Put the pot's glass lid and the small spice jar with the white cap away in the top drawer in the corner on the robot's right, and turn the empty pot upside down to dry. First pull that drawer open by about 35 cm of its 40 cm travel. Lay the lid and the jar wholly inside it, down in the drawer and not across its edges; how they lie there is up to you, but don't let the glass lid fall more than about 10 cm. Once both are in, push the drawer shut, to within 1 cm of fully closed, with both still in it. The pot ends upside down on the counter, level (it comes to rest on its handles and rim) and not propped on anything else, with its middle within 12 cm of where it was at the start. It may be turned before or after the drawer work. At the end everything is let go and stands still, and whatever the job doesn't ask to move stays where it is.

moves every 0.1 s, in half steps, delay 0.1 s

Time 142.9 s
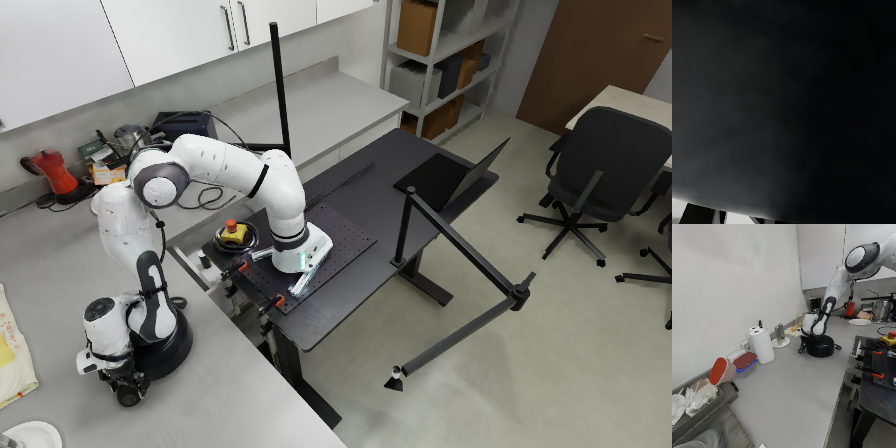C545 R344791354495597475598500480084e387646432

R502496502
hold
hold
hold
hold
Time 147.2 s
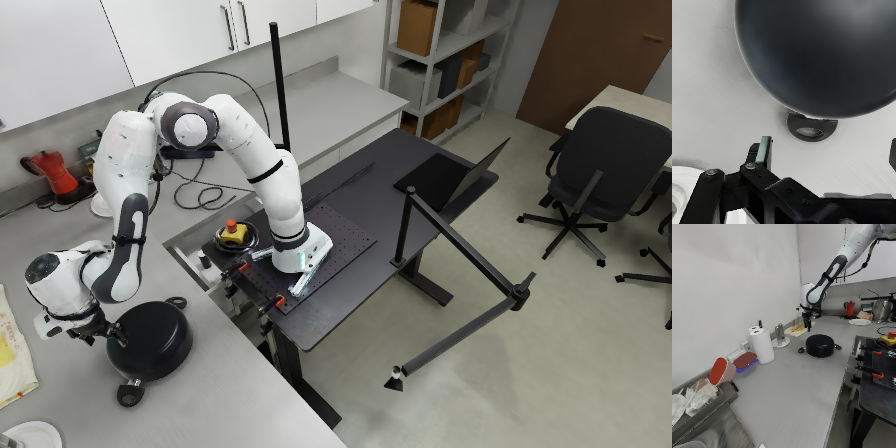C545 R341745370498600500600502499084e407613443

R452516546514464523500e503500494
R448516553516458527500e505498493
R445514555519450528500e505498492
R447512557521444530500e507496491
R449510559525438530500e509496491
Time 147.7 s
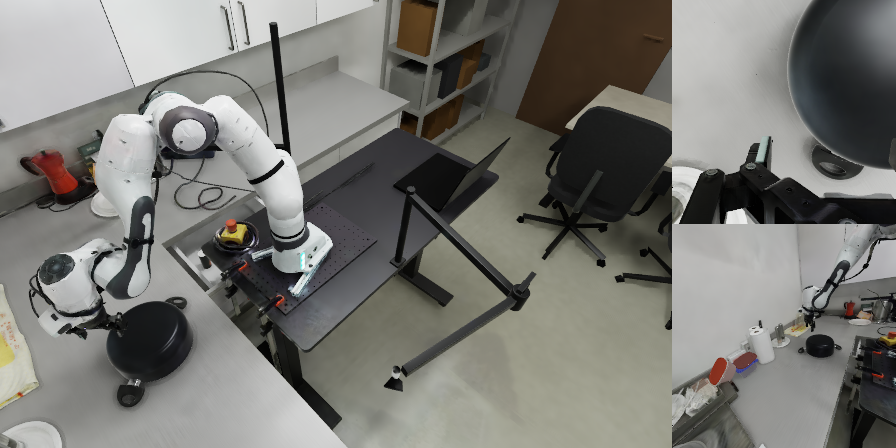C545 R332749379482598507596516521084e407614442

R455508558527432528500e511494491
R463506555528426526500e511494491
R471506555530420523500e513494491
R483506554530416519500e513492491
R497508554531414515500e515492493
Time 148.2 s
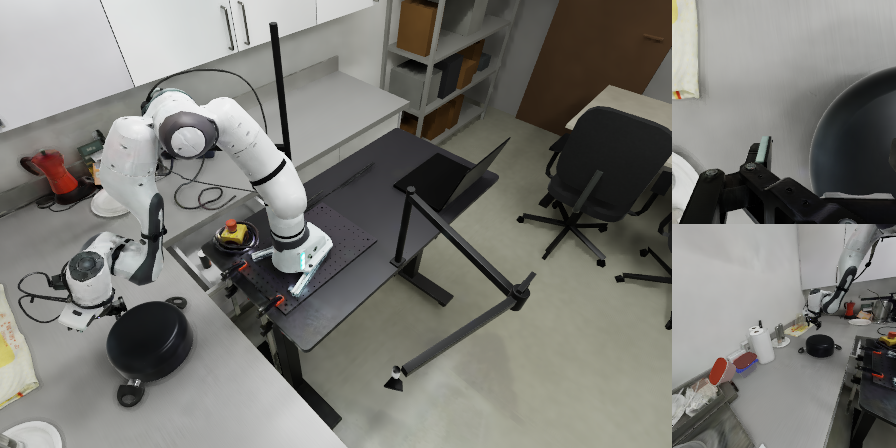C545 R323751390461592509574526562084e409613440

R511510555533412511500e515490493
R525510558535412509500e518490494
R540512561537410505500e518490494
R552514564536410499500e518488494
R564516571536412495500e518488496
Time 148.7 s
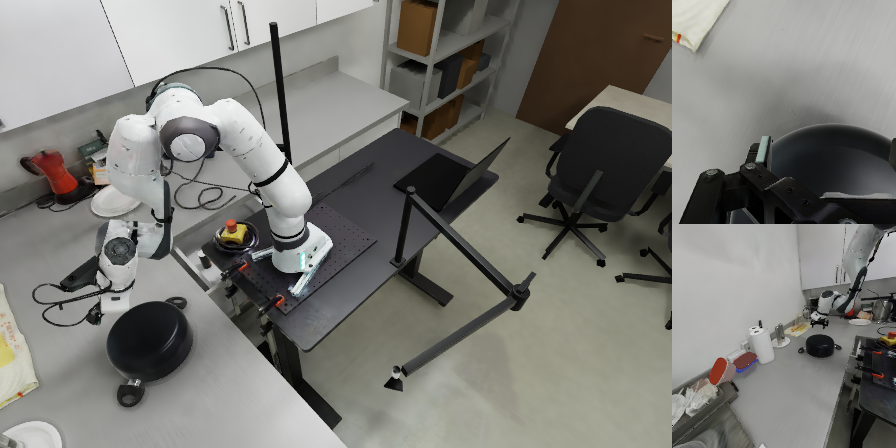C545 R325753401452588501528514595084e411612439

R575516576537414491500e518488496
R584516583537416487500e518488498
R588514589535418485500e518488498
R593510594532420481500e518488500
R593506598530426479500e516488503
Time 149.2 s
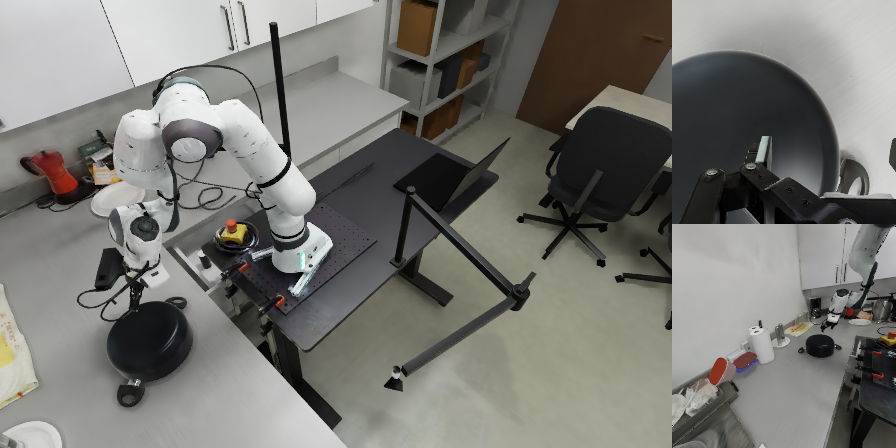C545 R341756416460592496476494597084e414610438

R591502600530430479500e516488503
R591498598528434479500e516488503
R587494595526440480500e516490503
R576490590522446480500e514490503
R566486583521452482500e512492503
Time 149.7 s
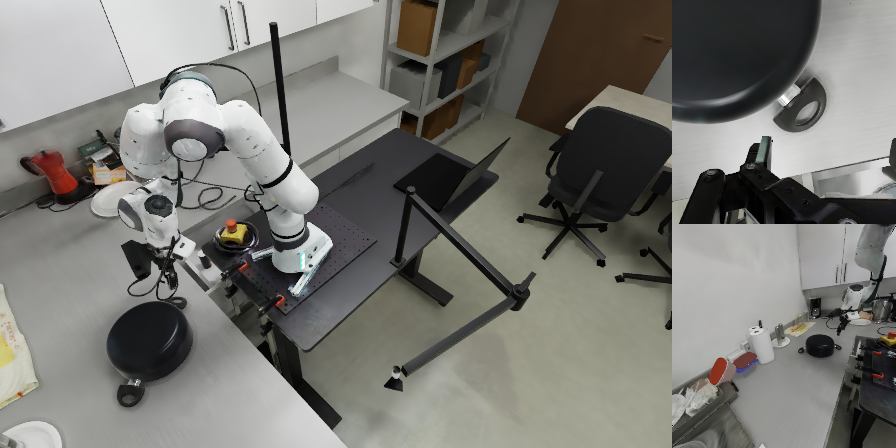C545 R359756434477597499440486579084e417608438

R557486573519458482500e510492505
R546486562515464487500e508494505
R530488548511472491500e506496503
R515490535508480495500e506496501
R506494522506484497500e502498502
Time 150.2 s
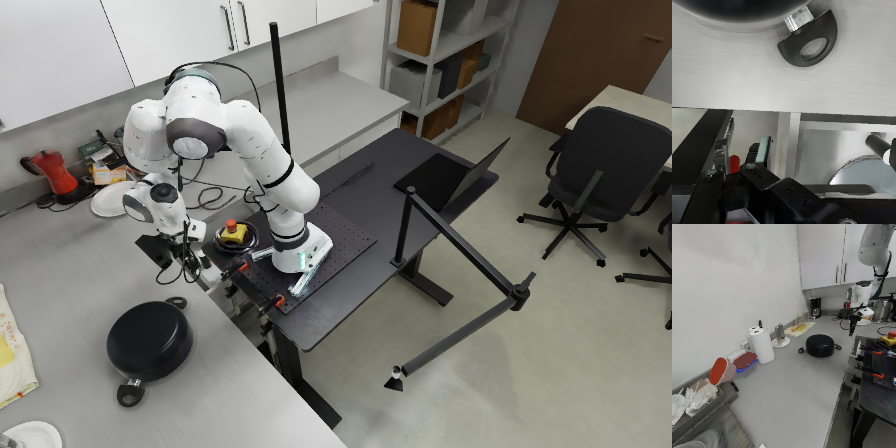C545 R370755445487599503425488565084e419607438

R497496516504486500500
R493496513504488502500
R491496509504490502500
R491496509502490502500
R491496509502490502500
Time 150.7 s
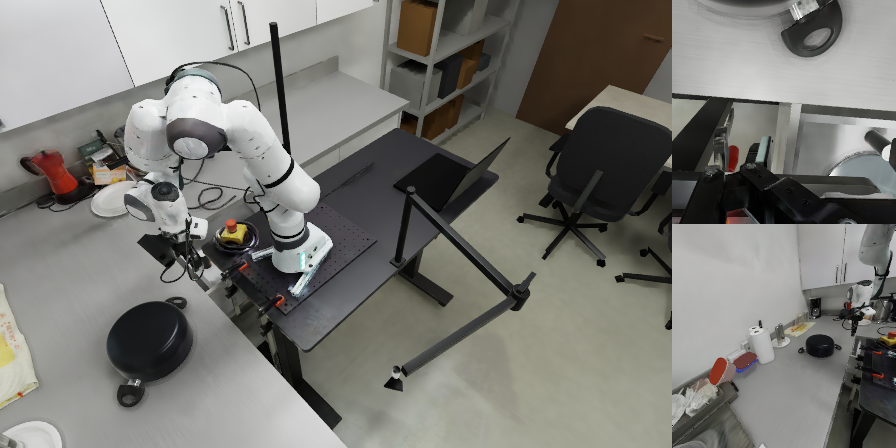C545 R372754447489599504422488562084e419607438

R489496507502492502500
R488498505
R488498503
R490500501
R494502503
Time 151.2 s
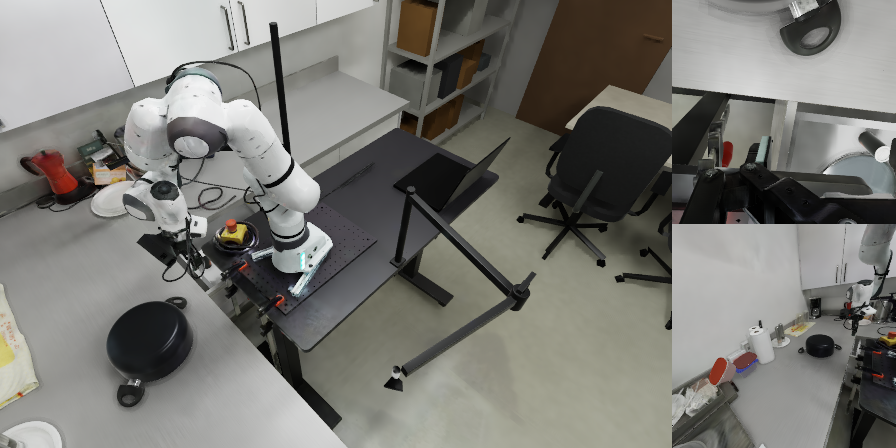C545 R371754448488599505420488559084e420606439

R496502502
R498502504
hold
hold
hold
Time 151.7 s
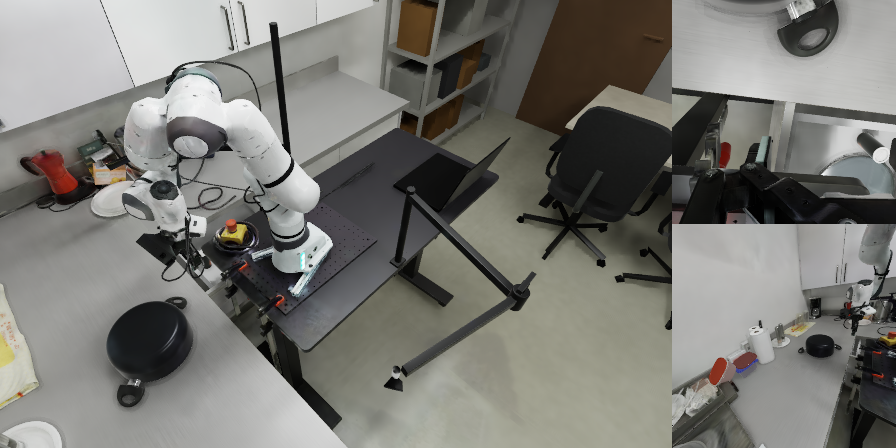C545 R370754448488599505420487559084e419606439

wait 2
R508520501501500494460
R514534501501498490460
R516544503503498488460
R516546505503500488460
R512542503503500488460
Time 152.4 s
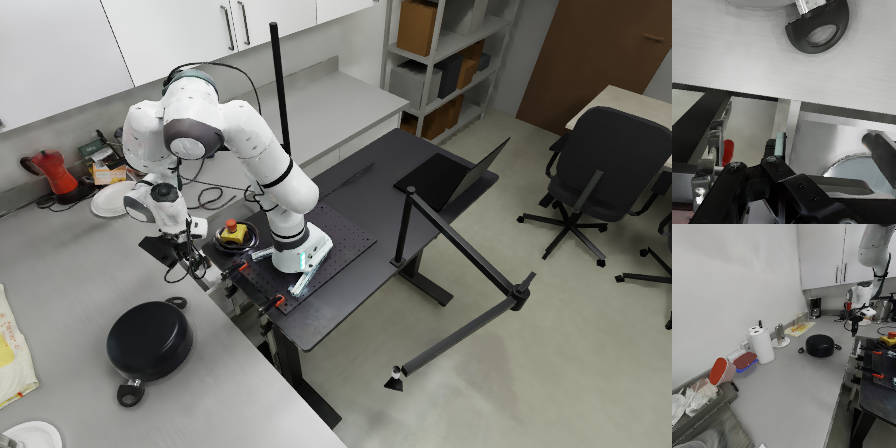C545 R372757448491599505418490557060e417608439

R510536501503502490460
R510532499503502490460
R510528497501502490462
R510526497501502490471
R512526497501502490479
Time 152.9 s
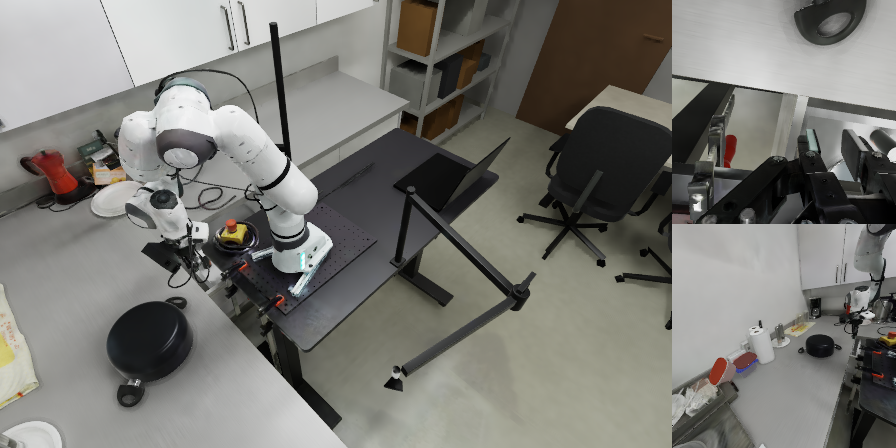C545 R373762449494600507418492556017e412612436

R510520497499502490488
R510514497499502492500
R508510495499502492500
R508506495499502494500
R506506495497502494500
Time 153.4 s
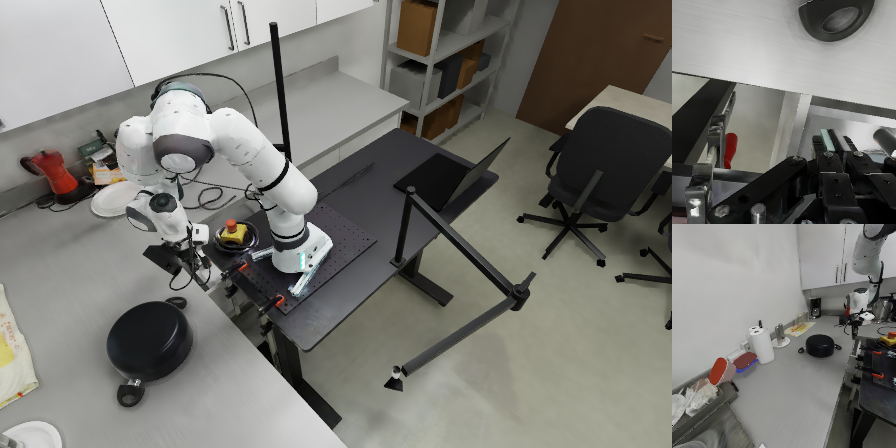C545 R374764449496600508417492556000e410614435

R508506495497502494500
R506504497499502494500
R504504500
hold
hold
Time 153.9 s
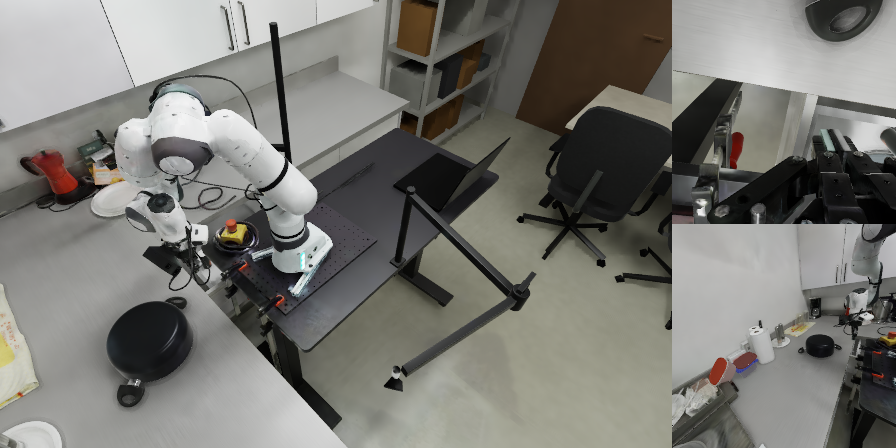C545 R375765449499600507417495556000e409615435

hold
hold
hold
hold
hold
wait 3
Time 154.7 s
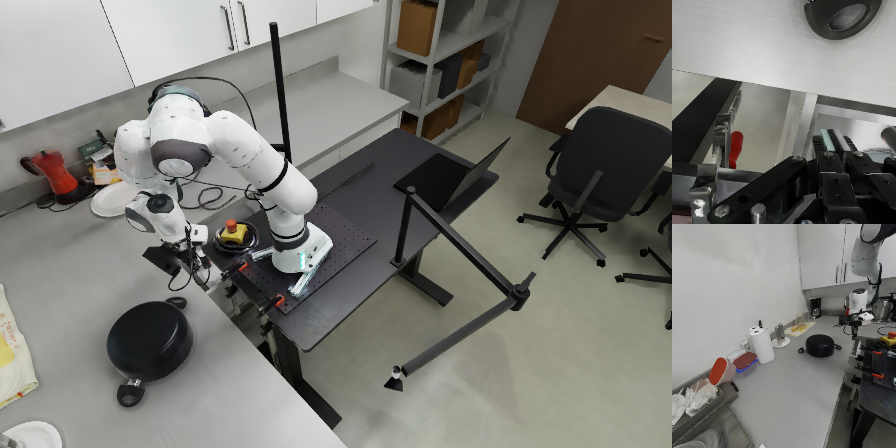C545 R375765449499600507418495556000e409615434

hold
hold
hold
R512528501499500494500
R522556502501498486500
R531580505502496480500
